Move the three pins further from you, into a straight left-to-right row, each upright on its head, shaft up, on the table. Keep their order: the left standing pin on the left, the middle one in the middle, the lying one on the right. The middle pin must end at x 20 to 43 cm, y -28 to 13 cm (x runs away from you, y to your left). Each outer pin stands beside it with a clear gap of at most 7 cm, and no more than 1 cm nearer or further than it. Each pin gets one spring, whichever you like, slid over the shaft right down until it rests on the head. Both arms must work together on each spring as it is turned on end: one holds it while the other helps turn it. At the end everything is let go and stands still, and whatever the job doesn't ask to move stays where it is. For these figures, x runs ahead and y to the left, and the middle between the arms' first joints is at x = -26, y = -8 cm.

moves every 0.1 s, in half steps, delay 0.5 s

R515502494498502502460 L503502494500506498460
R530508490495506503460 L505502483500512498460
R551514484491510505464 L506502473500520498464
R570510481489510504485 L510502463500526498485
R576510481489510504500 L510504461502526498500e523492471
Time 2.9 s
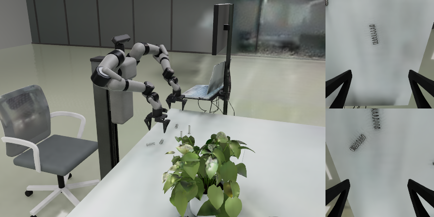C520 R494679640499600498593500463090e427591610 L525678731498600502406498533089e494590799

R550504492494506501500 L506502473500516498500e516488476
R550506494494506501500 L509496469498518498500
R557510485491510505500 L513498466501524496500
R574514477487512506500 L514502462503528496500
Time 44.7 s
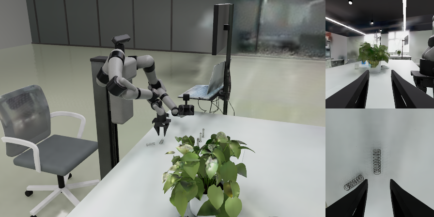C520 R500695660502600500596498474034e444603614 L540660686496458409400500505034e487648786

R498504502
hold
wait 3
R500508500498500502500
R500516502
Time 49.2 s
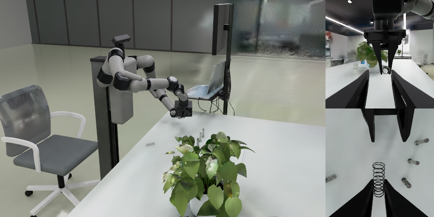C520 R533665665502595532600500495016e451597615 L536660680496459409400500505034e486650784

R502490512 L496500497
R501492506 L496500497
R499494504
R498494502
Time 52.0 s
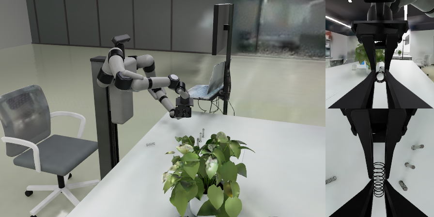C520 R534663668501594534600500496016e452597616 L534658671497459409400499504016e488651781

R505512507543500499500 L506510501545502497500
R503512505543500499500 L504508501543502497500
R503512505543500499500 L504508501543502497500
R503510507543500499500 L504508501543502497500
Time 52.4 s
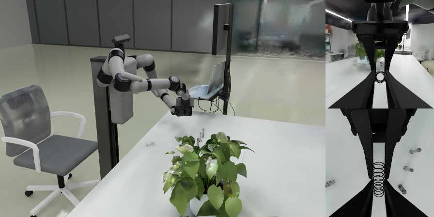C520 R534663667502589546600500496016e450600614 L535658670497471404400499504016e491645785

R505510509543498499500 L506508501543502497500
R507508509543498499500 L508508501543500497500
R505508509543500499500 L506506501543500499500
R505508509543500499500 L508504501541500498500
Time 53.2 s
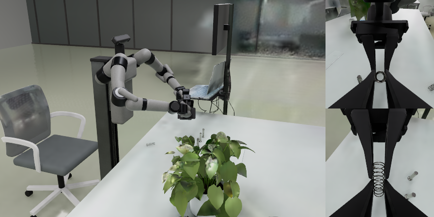C520 R537667669503548588600501496016e448620615 L537660668496531405400499504016e501621790

R505506505536500500500 L505502497533500499500
R505504505529502498500 L505502497525500498500
R502504502516502499525 L503498496512500498500
R502500500506502499525e508496503 L501498496
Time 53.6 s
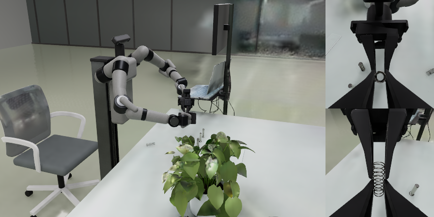C520 R538667670503521598600501497016e449631620 L538661668496557418400499504016e506613786

R499502494502500500516e507488497
R499504484 L504498501
R497504465494502499500 L516504504492500501500
R496504451490502498500 L527512508486500502500
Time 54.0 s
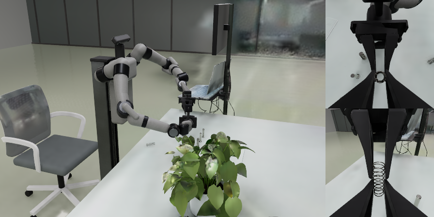C520 R539667671504501600600501496024e451638625 L539662667497571430400500503016e510609780

R491510456478504501500 L546528517473500502500
R487518470467506503500 L563536522465498503500
R486518486459504504500e480438462 L567544527461498502500
R485520490459506506500e481434467 L561546526461498504500
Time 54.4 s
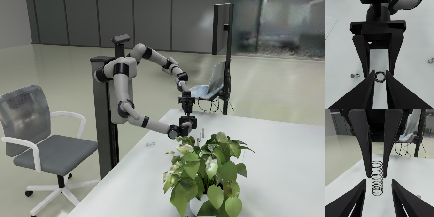C520 R539668669504501600600502496040e451636624 L539662667497570428400500504016e509610780

R492510489473504502500 L534530517477500503500
R492510485475504502500 L527524510479500503500
R492518489471504504500 L530510501474502500500
R491512493473504502500 L539522510478500501500
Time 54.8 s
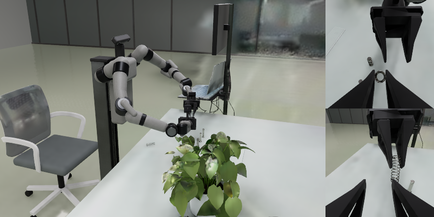C520 R537670663507520598600501493040e449630619 L550668669496551414400500504016e507617783

R493510493473504502500 L517532509488502502500
R489514490473504504500 L508522499490502500500
R489512490477504503500 L509514497492500499500
R495508491484504500500 L508508499492500499500
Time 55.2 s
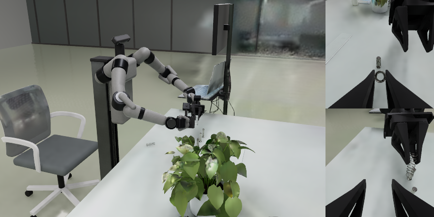C520 R536672662509539592599502490040e446622615 L558672672496535406400499504016e504626783

R491512493477504503500 L506508503
R489514492473504504500 L504506503
R493508493475502502500 L502502500
R498506490484502500500 L504500501
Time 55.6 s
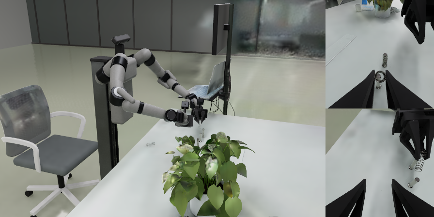C520 R534673661510553584599501487040e444615613 L560679673496529404400498504016e503633780

R493510493484504501500
R491514493479504503500 L504496501
R493508495480502501500 L504494501
R499504494486502500500 L504496503
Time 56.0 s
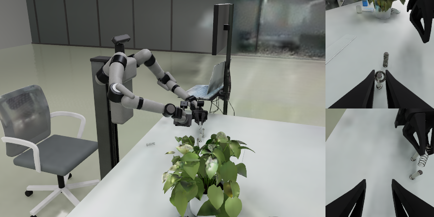C520 R533675661511565575599501485040e443610612 L560681673496527404400498504016e503635778

R497504493492502501500
R497506493
R496504497
R499504496
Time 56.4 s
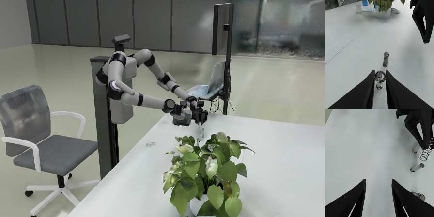C520 R532677660511574566599500483040e443607612 L561681673496527404400498504016e503635778

R498504498
R498504498
R498504498
hold
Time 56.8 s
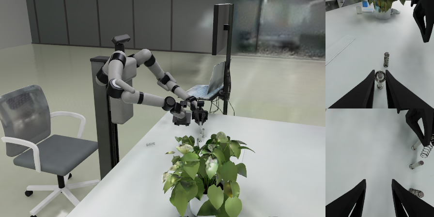C520 R532677660511576564598500483040e443605612 L561681673495527404400498504016e503635778

hold
hold
L500502498
L501506496502500498500
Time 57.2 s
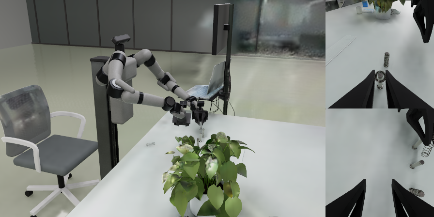C520 R532677659511576564598500482040e443605612 L561681673496527404400498504016e503635778

L499508494
L499510492502500500500
L499512492
L499510494
L497508493502500500500
L497508491
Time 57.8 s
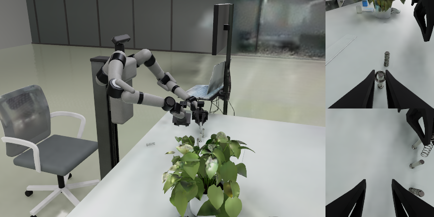C520 R532677659512576564598500482040e443605612 L561682673495527404400499505016e503636777

L497506493
L499504494
L499504496
L499502496
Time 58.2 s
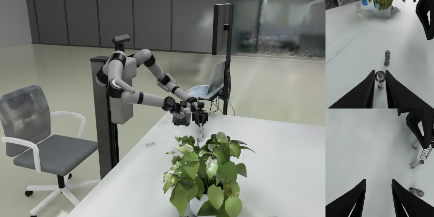C520 R532677659511576564598500482040e443605612 L561683672496528404400499504016e503636776

hold
hold
hold
R496500499498494498495
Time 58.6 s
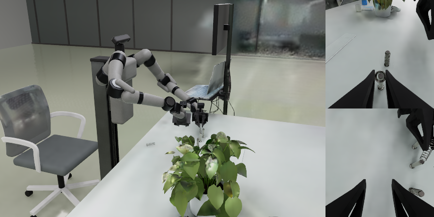C520 R532677659511576564598500482040e443605612 L561684671495528404400499505016e503637776

R492502499494490497495 L500502498
R482504501488478496500 L500504498
R473502502485470494500 L501506496
R471498504483464491500 L501506496
R471498502481462493500 L499504494
R470500499481462493500 L499506494502500500500
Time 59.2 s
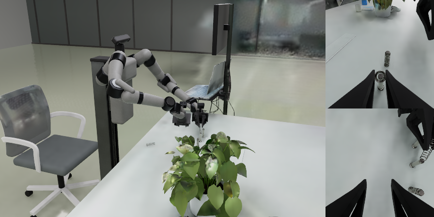C520 R531678659511578562599499484034e443605612 L561684671495528404400499505016e503637775

R471500502481464491500 L501508496504500501500
R469502501481464493500 L501510496516500500500
R467502501481462493500 L499506494526500500500
R470500499481462493500 L499508496537500498500
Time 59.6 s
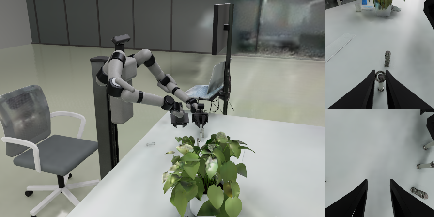C520 R525680658502585553600494507034e442603612 L561684670495528404400499505016e503637774

R470500499481464493500 L502508500541500498500
R470502499481464493500 L500510500543500497500
R470502499481462493500 L503510496543500497500
R470502497481462493500 L498506490537502498500
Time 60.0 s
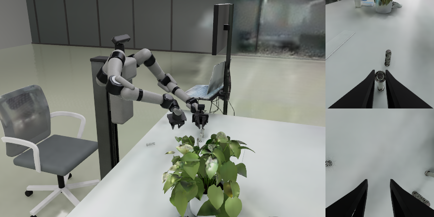C520 R520681658495592539594491532034e442601612 L561685668496537407400498504016e505635773

R470500497479464493500 L500492484527502498500
R470502499481464493500 L505490491517500497500
R470502499483462493500 L502500498508500499500
R470502497488460496500
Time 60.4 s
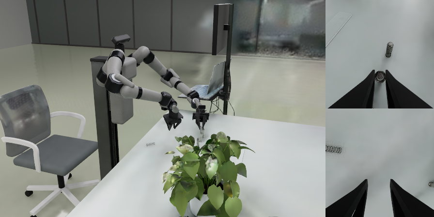C520 R514683657492597525583492556034e441598612 L561688668497563422400498503016e509626771

R470502497492460497500 L498506502
R472502498497460495500 L498502502
R471502502501458496500
R471502502501458496500
